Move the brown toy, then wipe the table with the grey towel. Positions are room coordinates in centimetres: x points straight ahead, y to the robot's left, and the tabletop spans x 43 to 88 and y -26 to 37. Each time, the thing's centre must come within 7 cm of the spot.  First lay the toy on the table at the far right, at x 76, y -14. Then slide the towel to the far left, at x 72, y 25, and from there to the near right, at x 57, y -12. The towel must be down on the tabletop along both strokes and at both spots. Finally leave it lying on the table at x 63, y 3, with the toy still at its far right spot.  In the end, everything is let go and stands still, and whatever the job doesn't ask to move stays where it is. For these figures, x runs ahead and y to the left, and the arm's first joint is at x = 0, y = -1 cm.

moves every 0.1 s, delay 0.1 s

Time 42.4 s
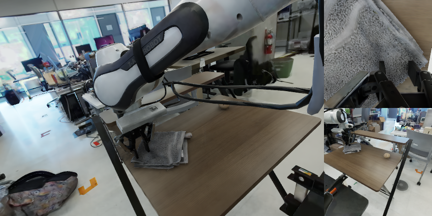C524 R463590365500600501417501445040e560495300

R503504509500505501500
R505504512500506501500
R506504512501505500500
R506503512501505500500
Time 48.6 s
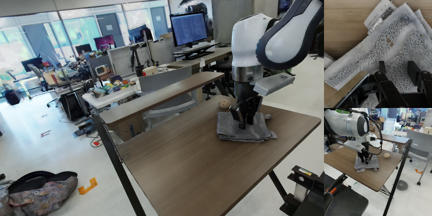C524 R562591382498600498413498450040e621444325

R541498512503497499500
R533497511503497500500
R527497511503497500500
R518497511503497500500e503495498
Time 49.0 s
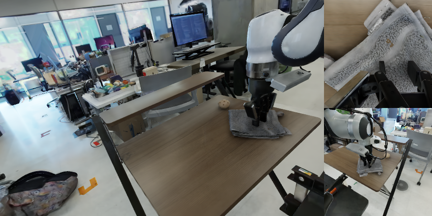C524 R572591382498600498413497450040e626442324

R511497510503497499500e499497498
R506497510503498499500
R503497510503498499500
R503497510503498499500
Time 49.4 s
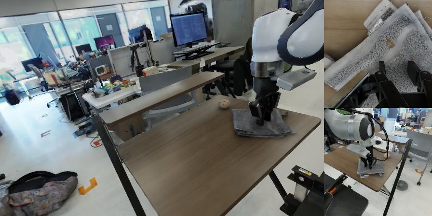C524 R574591382499600498414498449040e627441324

R503497510503498499500
R502497510503498499500
R502497510503498499500
R497497509503498499500
R492497508503498499500
R482496507503498500500
R473496505503499500500
R460496504
R450496503
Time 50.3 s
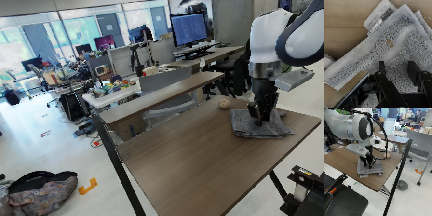C524 R572591382499600498415498448040e625441324

R442496503
R437496505
R438497507
R440496509
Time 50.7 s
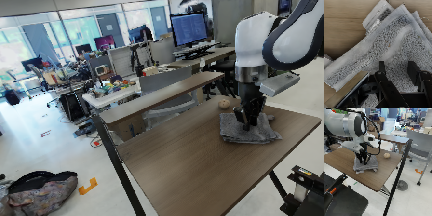C524 R556591377499600499415499447040e617442324

R446496511
R451496512
R459496514
R465496514
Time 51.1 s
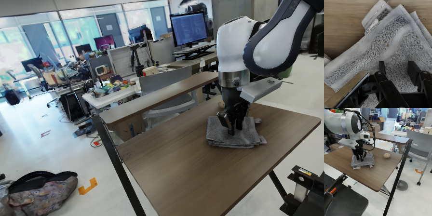C524 R545591375500600499416499446040e611444324

R473496515
R479495515
R483495515
R485495515
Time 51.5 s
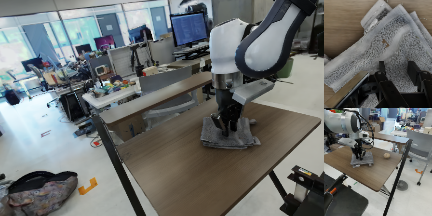C524 R541591375500600499415500447040e608445324

R485495514
R485495514
R487495513
R491496511
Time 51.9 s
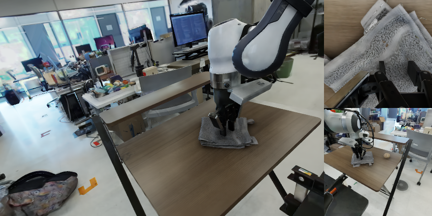C524 R539591377499600500415499448040e608446324

R496496507
R499497504
R501497501
R502498499
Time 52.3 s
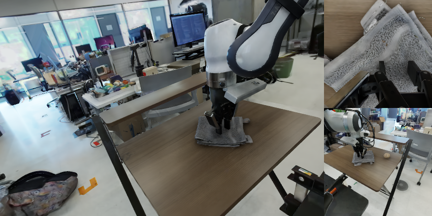C524 R537590379499600501414499448040e607448325

R502498499
R502498499
R502498499
R502499499
R502498499
R502498499
R502498499
R502498499
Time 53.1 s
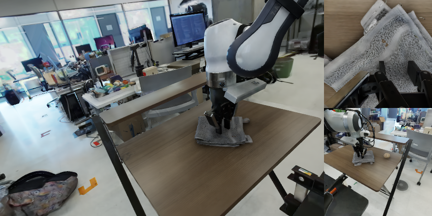C524 R537590379499600501414499448040e607448325

R502498499
R502499499
R502499499
R502499499
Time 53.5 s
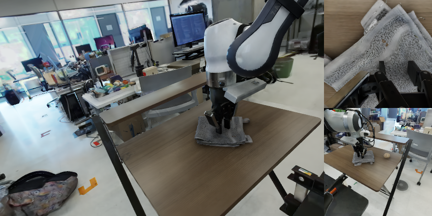C524 R537590379499600501414499448040e607448325

R502499499
hold
hold
hold
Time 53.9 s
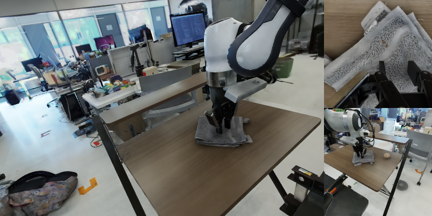C524 R537589379499600501415499448040e607447325

hold
hold
hold
R500492501500500500540
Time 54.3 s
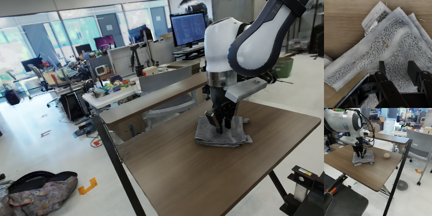C524 R537589379499600501415500448040e607446324

R499483500500500500540
R500466499500500500540
R500453497499500500537
R503439491499500500528
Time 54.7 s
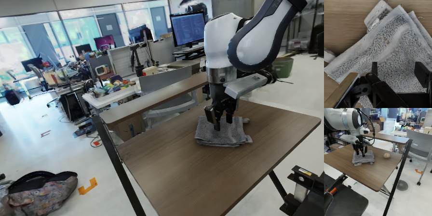C524 R537585380499600502415500448064e608444323

R506430486498500500519
R509433480498499500511
R512438477
R511451477
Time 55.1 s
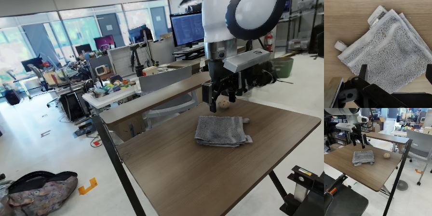C524 R539564378500600503414501450088e613431316

R510462479498498501500
R506477485498498502500
R502487490498498502500
R499494494497498502500e499494494
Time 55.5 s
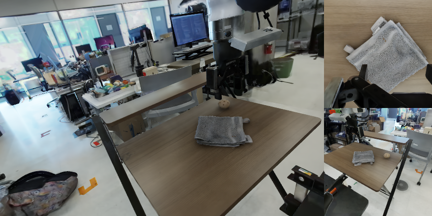C524 R542555373501600503414503450088e615423310

R496496497497498503500
R495497499498498503500
R495497501499498502500
R496497502
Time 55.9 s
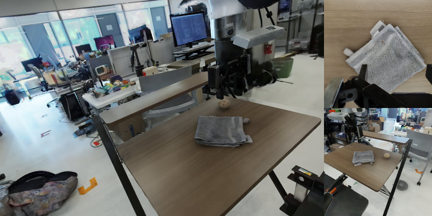C524 R542555372500600501414501449088e616422309

R496498502
R497498502
R497499502
R497500502
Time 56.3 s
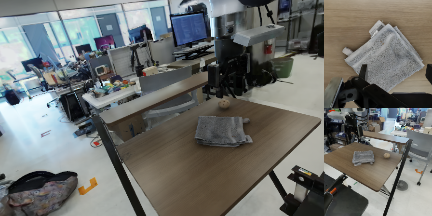C524 R541554372499600501414500448088e615422308

R498501502
R499501501
hold
hold
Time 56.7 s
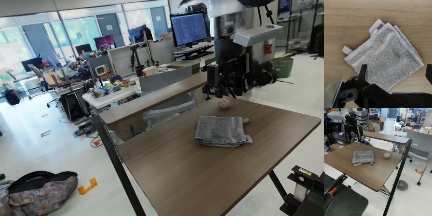C524 R541554372499600501415500448088e615421308

hold
hold
hold
hold
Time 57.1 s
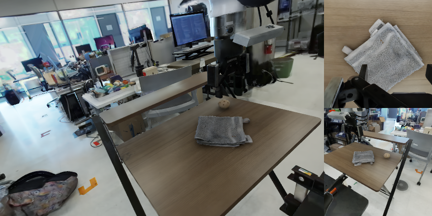C524 R541554372499600501415500448088e615421308

hold
hold
hold
hold
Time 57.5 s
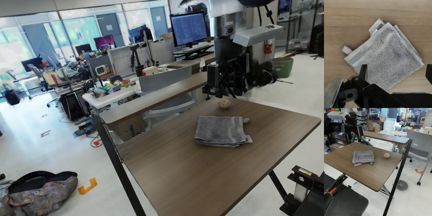C524 R541554373499600501414500448088e615421308

hold
hold
hold
hold
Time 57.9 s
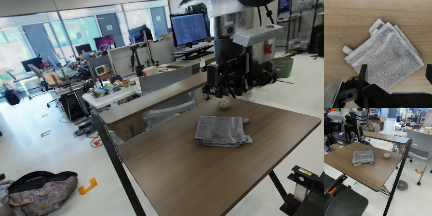C524 R541554373499600501414500448088e615421308

done
